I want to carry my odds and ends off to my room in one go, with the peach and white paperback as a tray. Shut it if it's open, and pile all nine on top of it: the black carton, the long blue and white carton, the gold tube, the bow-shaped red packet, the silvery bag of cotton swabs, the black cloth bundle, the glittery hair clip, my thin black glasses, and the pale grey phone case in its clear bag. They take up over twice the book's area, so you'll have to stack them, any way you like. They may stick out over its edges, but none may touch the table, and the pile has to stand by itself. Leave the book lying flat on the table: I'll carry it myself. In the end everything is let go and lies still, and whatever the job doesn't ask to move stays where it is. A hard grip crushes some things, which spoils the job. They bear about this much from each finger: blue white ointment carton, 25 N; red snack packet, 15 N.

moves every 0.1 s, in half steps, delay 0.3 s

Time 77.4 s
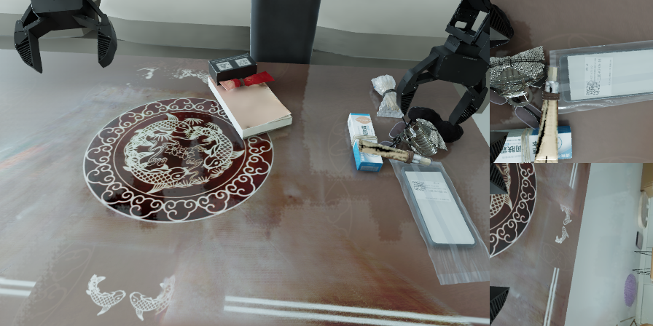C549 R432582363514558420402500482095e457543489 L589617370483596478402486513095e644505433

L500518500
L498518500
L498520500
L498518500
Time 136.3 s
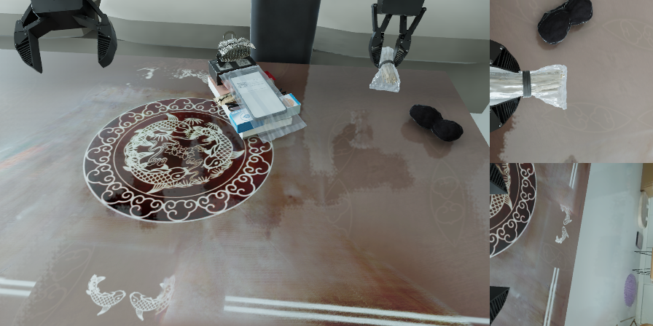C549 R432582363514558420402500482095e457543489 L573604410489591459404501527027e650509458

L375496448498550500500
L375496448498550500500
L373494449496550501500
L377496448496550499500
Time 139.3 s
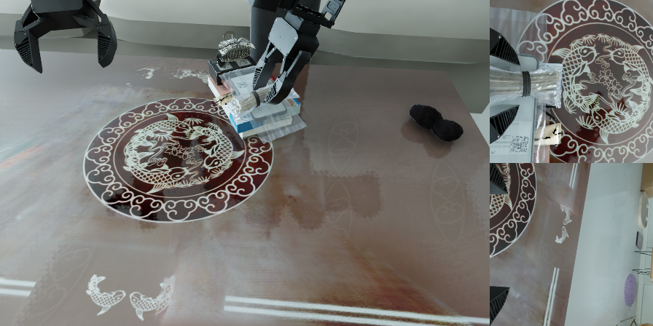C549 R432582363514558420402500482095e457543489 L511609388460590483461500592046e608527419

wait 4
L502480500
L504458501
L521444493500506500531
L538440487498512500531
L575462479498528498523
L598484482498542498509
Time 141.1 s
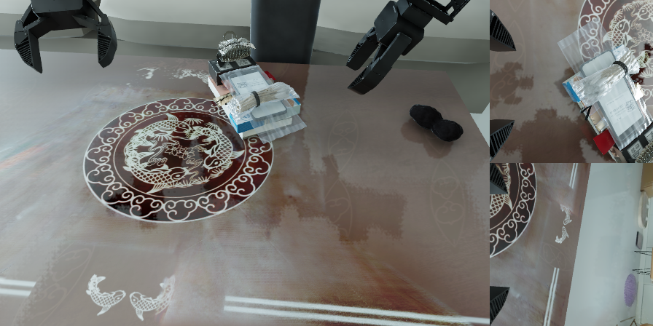C549 R432582363514558420402500482095e457543489 L558599385460591510527501596076e640497420

L627542479499534496500
L624548478499532496500
L609546483499528496500
L595542486499524496500
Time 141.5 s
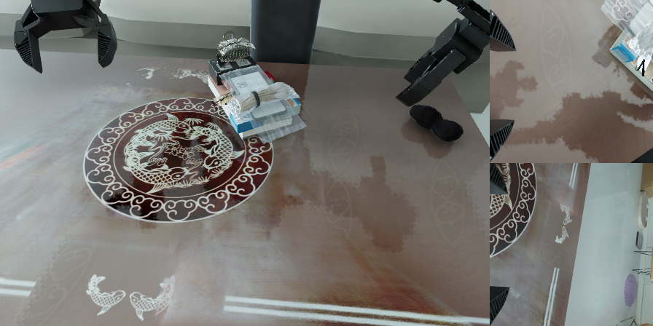C549 R432582363514558420402500482095e457543489 L584605382466592520554501584076e642495422

L567530489500518498500
L549522491500512498500
L523510495
L507504496
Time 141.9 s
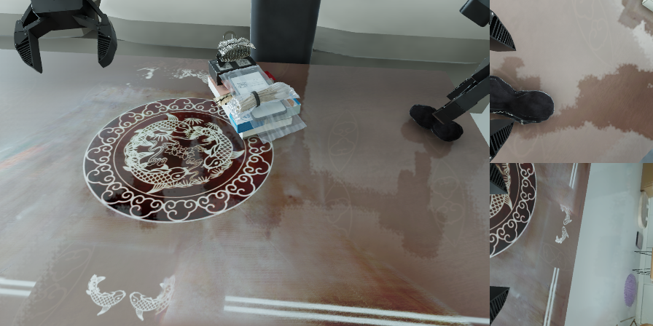C549 R432582363514558420402500482095e457543489 L603613380473593526570500572076e637499419

hold
L496500499
L496500499
hold
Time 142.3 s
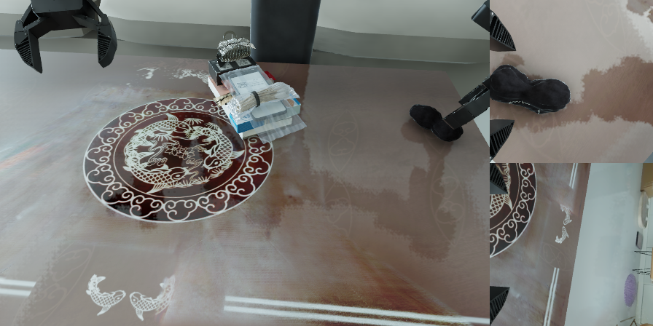C549 R432582363514558420402500482095e457543489 L606614379474593526571500570076e634502416

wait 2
L497504513500516500500
L498506525500530500500
L493518522500524500500
L493524514500512500500
L495524513
L498520511
L499518506
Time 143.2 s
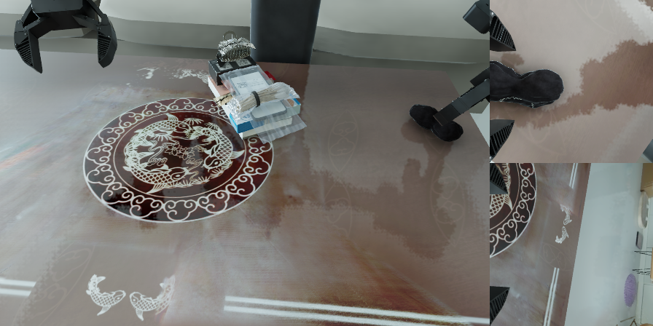C549 R432582363514558420402500482095e457543489 L605618383478593530582501558076e631503415

L497516507
L497516507
L499516504
L499514504
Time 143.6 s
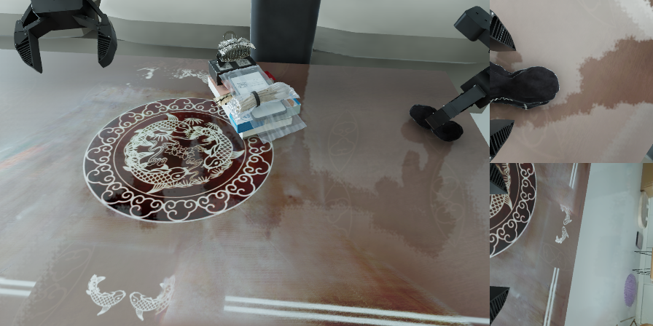C549 R432582363514558420402500482095e457543489 L604621385478593531582500557076e629506414

L499512504
L501508504500500500494
L500502502500502500494
L502500502500502500488
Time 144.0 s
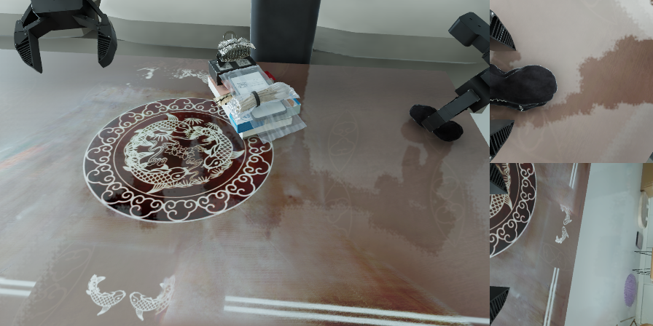C549 R432582363514558420402500482095e457543489 L604624386478593530582500557076e627508414

L500500500500500500488
L500500498500500498488
L500500498500500500488
L502498500500500500488
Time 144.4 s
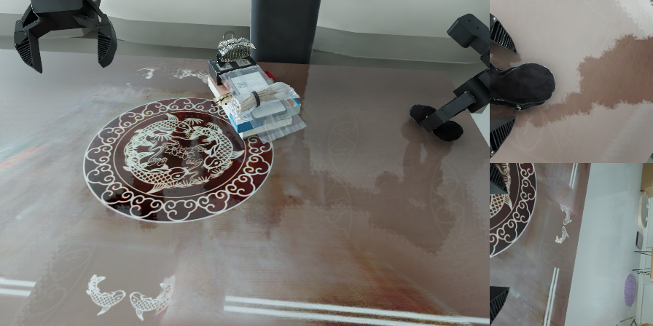C549 R432582363514558420402500482095e457543489 L604625386478593531582500557065e627508414

L502500498500498500488
L500498500500500500488
L500500500500500500488
L500500500500500500488
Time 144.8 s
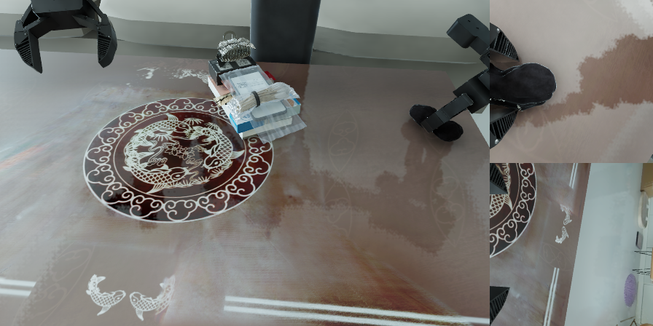C549 R432582363514558420402500482095e457543489 L604625386478593531582500557051e627508414

L502500500500500500488
L500500500500500500488
L500500500500500500488
L500500500500500500494
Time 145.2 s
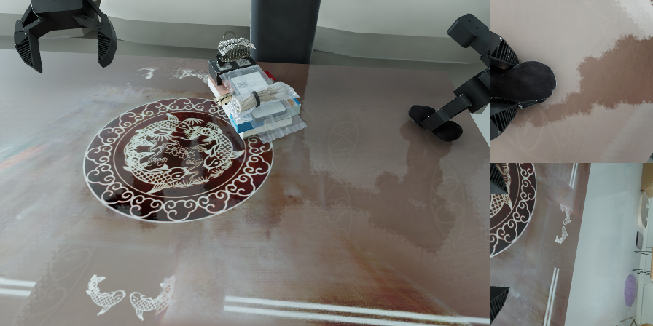C549 R432582363514558420402500482095e457543489 L604625386478593531582500557039e627508414

L500500500500500500494
L500500500500500500494
L500500500500500500504
hold
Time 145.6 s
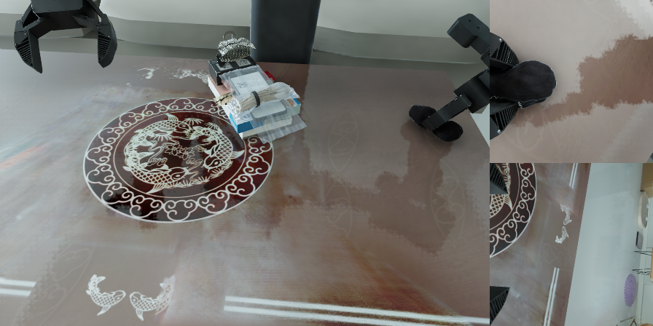C549 R432582363514558420402500482095e457543489 L604625386478593531582500557039e628507415

hold
L496478499
L492458500
L482420500498498502500
L475394499
L459388501498496502500
L447394502
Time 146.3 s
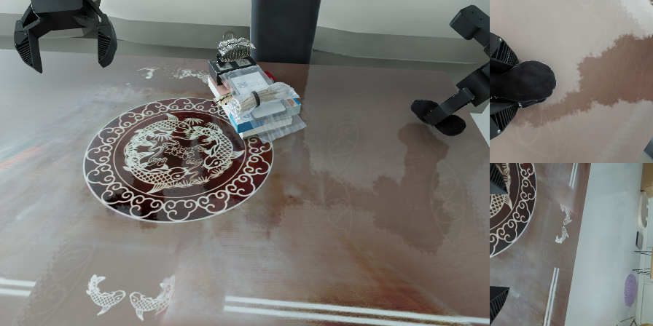C549 R432582363514558420402500482095e457543489 L603617387480593531582499558039e634502417

L419428512499478504500
L394462514498456502500
L378484530500452502500
L368492534501454504500
